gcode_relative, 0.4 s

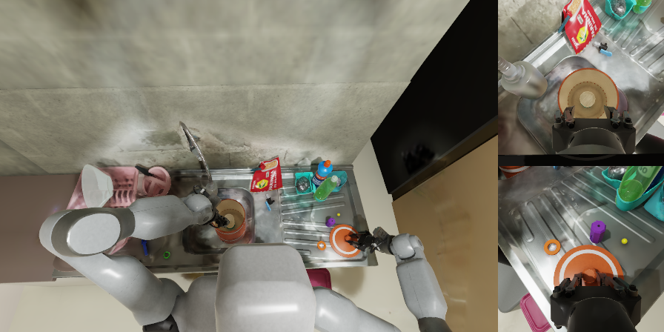R 261 -509 170, 28 32 -90, 76 -65 0, 30. L 345 84 327, 22 -22 -95, -71 -71 0, 64. Camera 31 -9 1378, 47 -3 -88, -4 -100 1

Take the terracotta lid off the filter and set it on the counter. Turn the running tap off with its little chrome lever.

T1 G91 G1 X0.1 Y0.1 Z-0.5 A-0.1 B-0.1 C0.0 S59.3
T2 G91 G1 X-0.9 Y-0.7 Z-0.2 A0.5 B-0.1 C-2.3 S64.2
